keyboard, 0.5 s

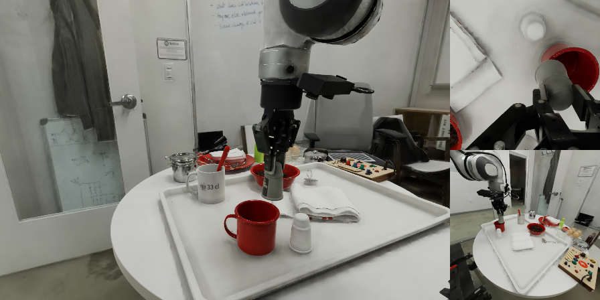R 97 151 443, -4 100 0, -71 -3 -71, 28. Camera 327, -1 26 97, 100 2 0

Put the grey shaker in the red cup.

> a18 r2 s9 x28
